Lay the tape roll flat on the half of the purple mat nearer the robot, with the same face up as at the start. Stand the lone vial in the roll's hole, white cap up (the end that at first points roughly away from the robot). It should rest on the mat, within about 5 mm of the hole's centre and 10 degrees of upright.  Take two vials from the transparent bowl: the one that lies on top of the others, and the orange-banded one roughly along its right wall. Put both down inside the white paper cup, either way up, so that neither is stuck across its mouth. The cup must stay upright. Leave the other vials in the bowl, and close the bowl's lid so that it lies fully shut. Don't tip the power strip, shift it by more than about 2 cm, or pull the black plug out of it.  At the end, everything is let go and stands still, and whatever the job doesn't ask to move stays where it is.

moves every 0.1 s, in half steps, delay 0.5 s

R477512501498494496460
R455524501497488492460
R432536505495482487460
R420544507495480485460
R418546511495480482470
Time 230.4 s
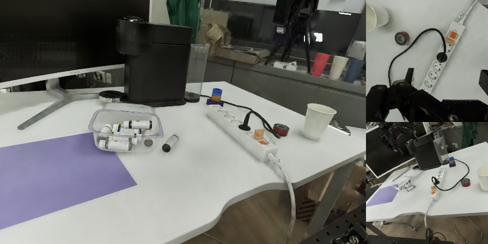C525 R563508392517596520430526434088e571400271

R418546517495482482479
R420544521495482482489
R420544524495482482500
R420542524495482482500
R420542521497482480500
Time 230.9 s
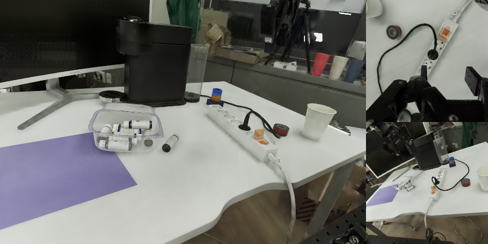C525 R553513391520596519437527427051e569400274

R420542521497482480500
R421542520495482479500
R421542520494482480500
R421542520492482479500
R420542521492482479500
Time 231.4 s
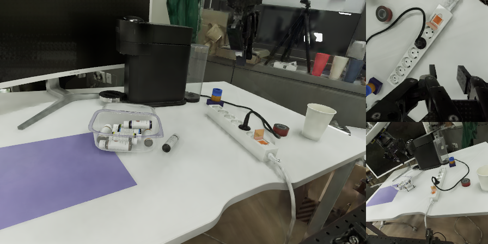C525 R537522391526595519451530418035e562400285

R420542521492482479500
R417542521494482480500
R417544521494484480500
R417544521492484479500
R417544521492482479500
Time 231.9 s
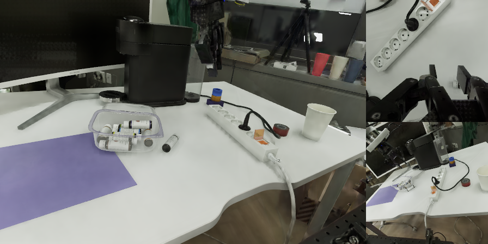C525 R522530392532593519466530411035e553404295

R416544523492482479500
R414544524492480479500
R414544524489480479500
R414544524489480479500
R414544524489480479500
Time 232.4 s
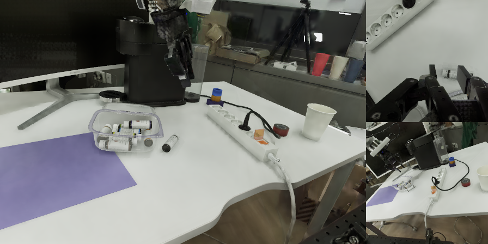C525 R506539392539590518481527406035e543410306

R417544524489480479500
R440532523492484485500
R446528523494486486500
R453522521494486486500
R454518520494488486500
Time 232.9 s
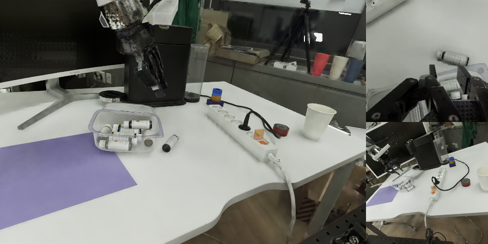C525 R491547393546587518494523403035e532420314

R460516517494490489500
R464514515495490490500
R472512515497492492500
R476508514497492492500
R479506513497494492500
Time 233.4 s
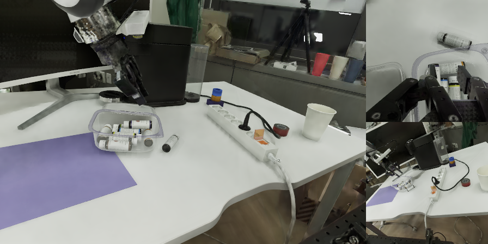C525 R480554394551584518505519402035e523430319

R481504512497494492500
R479504511497494492500
R482504511498494493500
R486502509498494493500
R492500509500496494500
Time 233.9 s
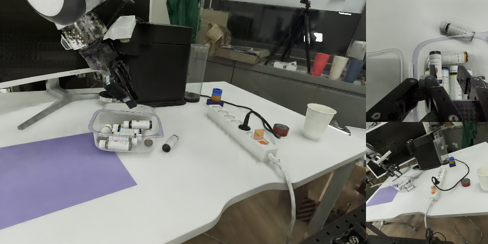C525 R474557395553583519510516402035e518436321

R496496510
R497494509
R500494508
R499494507
R500496506
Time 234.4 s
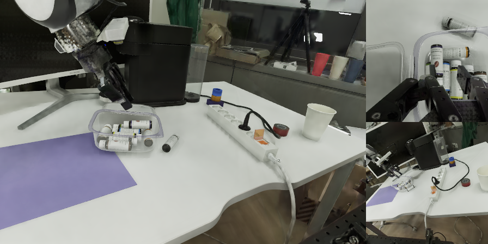C525 R471558396554582519512514402035e516439322

hold
hold
hold
hold
hold
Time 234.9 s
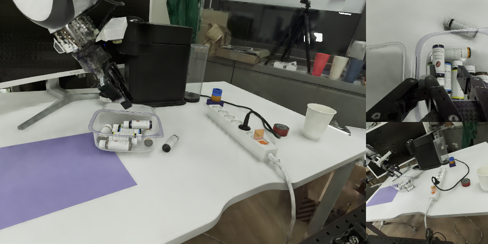C525 R471558396555581519513514402035e515440322

hold
R500524503
R499548504
R497548506
R496556510
R493554513
R492550514
R492542514
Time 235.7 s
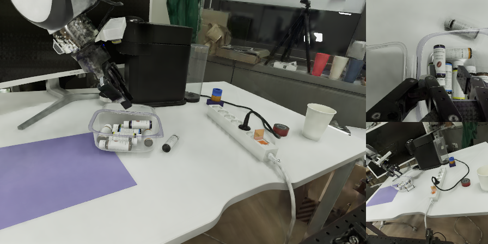C525 R471559397556581519514514402035e515441322

R493536516504502504500
R493530516504502504500
R495528514504502504500
R495526514506502505500
R495526514506502505500
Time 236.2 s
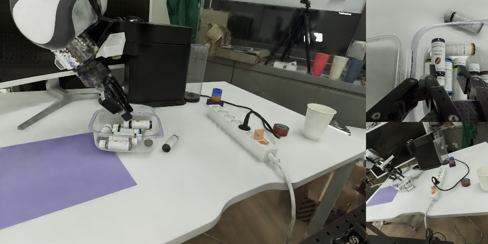C525 R471567397557580518515512402035e513446324

R496526513506502505500
R495520511504502504500
R496514510504502504500
R496510510504502504500
R496506510504502504500
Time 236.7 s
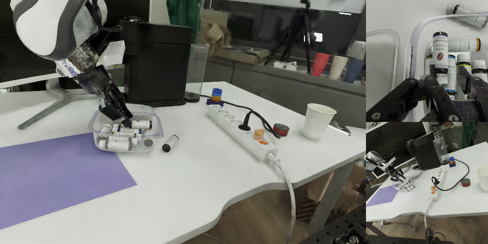C525 R471572397557580518515511402035e512450326

R497506509504502504500
R497506509504502504500
R497506506504502504500
R499504501
hold
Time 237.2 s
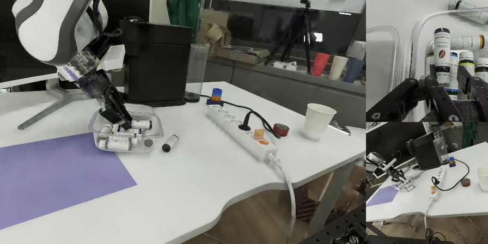C525 R471574398557580518515511402035e511452326

hold
R501500496
R501500496
R503498497
R503498497
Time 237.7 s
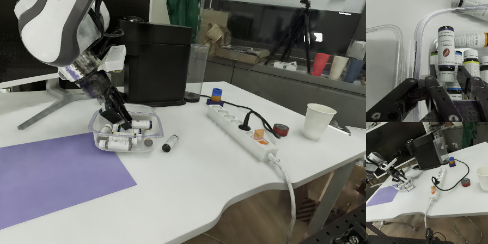C525 R470575399555581519514513402035e511452326

hold
hold
hold
R501496499
R501496499500500500464
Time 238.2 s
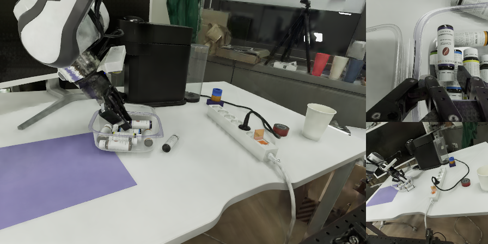C525 R470575399555581519514514402035e511452326

R501496499500500500464
R501496499500500500467
R501498499500500500477
R501498499500500500478
R500498500500500500478
R500498500500500500478
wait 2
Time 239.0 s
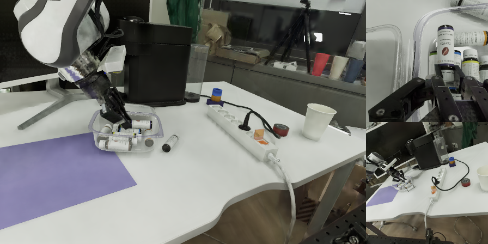C525 R470575399555581519514514402022e511452326

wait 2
R500478497
R501454493
R504430490
R507414487
R518410484497502500490
R526410481496502502490
R542416484493500504490
R555420488492500509490
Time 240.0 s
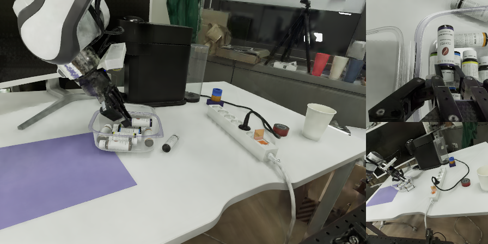C525 R470572399555581520514515402022e512450325

R569426493491500513490
R573434498489498517490
R576438500489498520490
R576440500489496520490
R575442499489496520490
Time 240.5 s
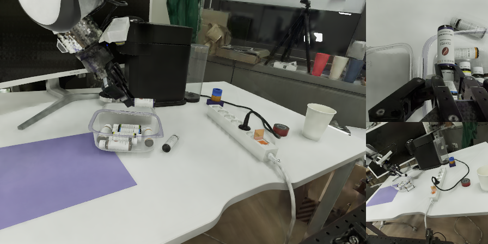C525 R472557399554582522513518402022e517438322

R575444499491496522490
R575450499489496523490
R575454502491496524490
R578458504491494524490
R579462506494494524490
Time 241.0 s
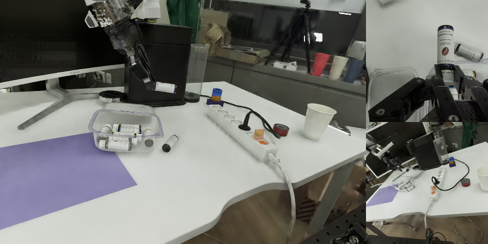C525 R486545402546587520510517402022e529424318

R581468510494494524490
R582472511494494524490
R584478513494494524490
R583482514494494524490
R583488517494494524490
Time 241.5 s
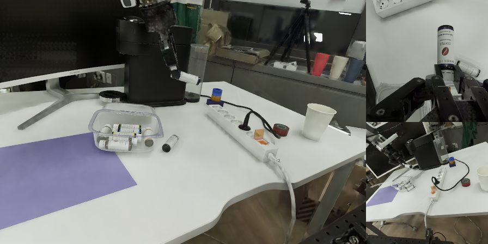C525 R501536405534592517508515401022e541414313

R581490519495494526490
R581492521495494526490
R580492523497494524490
R581492524497494524490
R580492526497494524490
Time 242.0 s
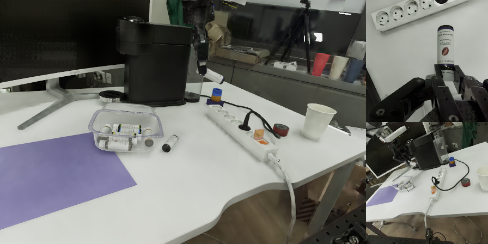C525 R518533407521597514505513401022e551408308

R579492527498494526490
R579492527499494524490
R579492530499492524490
R579492530499492524490
R579494533498492526490
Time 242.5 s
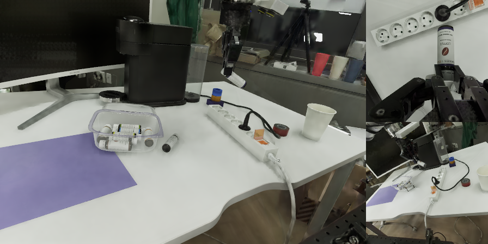C525 R536533410506599511503511401022e558406306

R579494533497492524490
R578496537495492526490
R576496541495492526490
R575498546497492527490
R575500548495492528490
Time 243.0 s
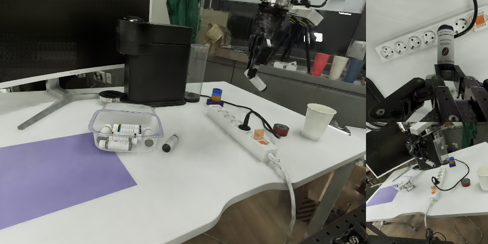C525 R553532413492599510501510400022e563406306

R575500548495492528490
R575500551495492528490
R577500553497492530490
R578500554498492528490
R580502555498490528490
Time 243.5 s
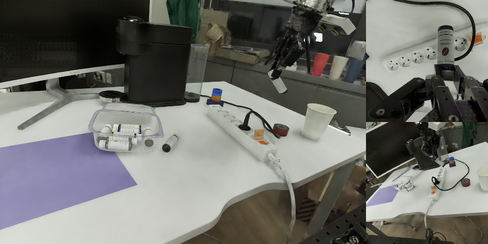C525 R570532415479597508499508400022e569408309

R581502554500490530490
R580502555498492531490
R581502557498492531490
R582502555500492530490
R581502557501492531490
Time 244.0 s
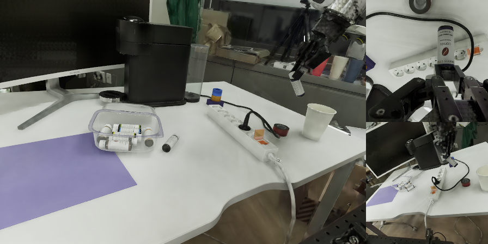C525 R587531419466594505497504400022e577412316

R557502550502492524490
R551504548504492523490
R541506544503490520490
R537504543503490520490
R534504540503492520490
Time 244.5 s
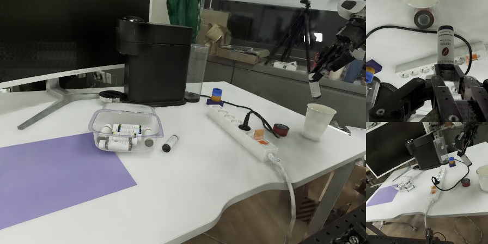C525 R603531423453588502496500400022e587420324

R529508536505492518490
R524510533506492517490
R517512529506492514490
R512510528506492514490
R511508527506492514490
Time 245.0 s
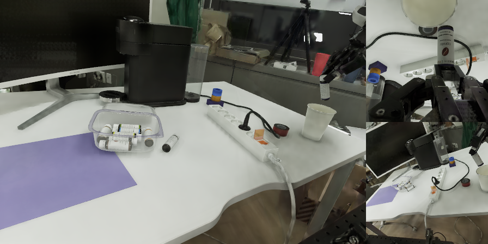C525 R613532426445584500497498400022e595429329

R511506527506494514490
R511506524506494514490
R506504522507494512490
R502500521507492512490
R498498520507492510490
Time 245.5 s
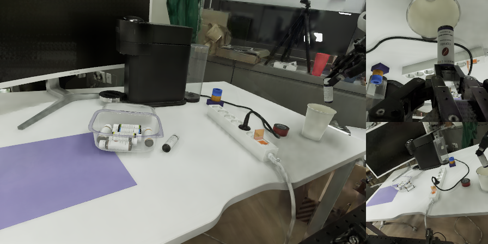C525 R618535428442582500497497400022e599435333

R495496520507492510490
R494496519507494510490
R493496516507494510490
R496496516506494508490
R502496513506496505490
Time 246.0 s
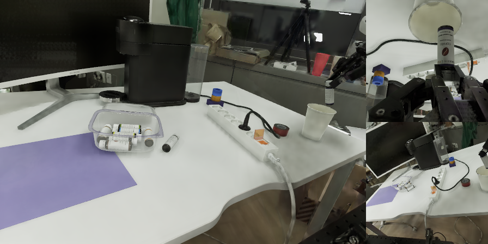C525 R620536429441580499497497400022e602438334

R503494511
R502494507
R500496503
hold
hold
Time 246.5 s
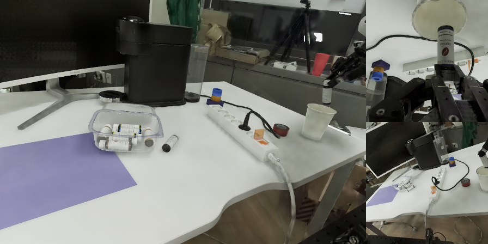C525 R619536430438578499499499400022e603440335

hold
hold
hold
hold
hold
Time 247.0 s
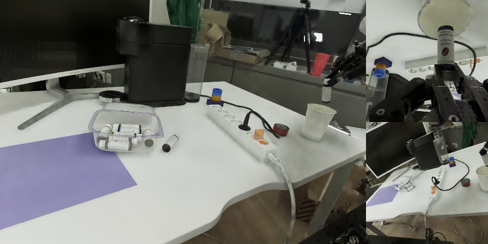C525 R620535431437578500500501400022e604442335

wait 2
R496526496
R493550496
R496578499
R499592504
R502578507
R503568508
R503554511
R505546513
R503538514
R503534514
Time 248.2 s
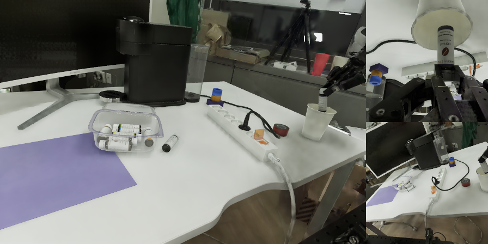C525 R619545430437577499500499400022e604444336

R505528515
R505526515
R505524515
R505524515
R506524517
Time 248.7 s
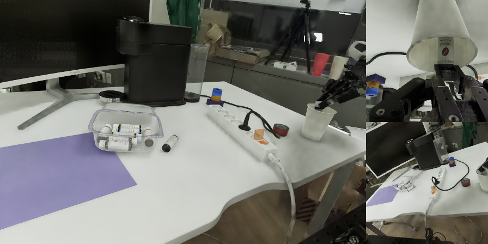C525 R618554429437577498500498400022e605449338

R506520517
R506514517
R506508517
R506506517
R506504520
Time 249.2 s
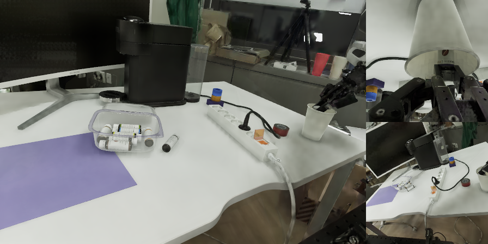C525 R618558429437577498500498400022e605450339

R506504517
R505504515
R505504510
R503504506
hold
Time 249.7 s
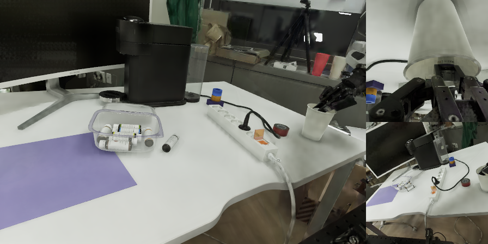C525 R618560429437577499500498400022e606451339

hold
hold
hold
hold
hold
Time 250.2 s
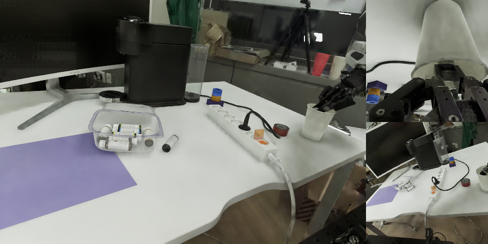C525 R619561431437578500500500400022e606453340

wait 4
R499498499500500500514
R499498499500500500513
R499498499500500500513
R499498499500500500506
hold
hold
hold
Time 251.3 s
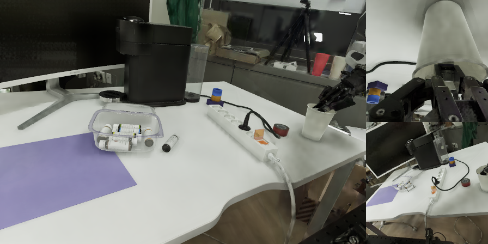C525 R619561431437578500500500400025e606453340

hold
hold
hold
hold
R500476497
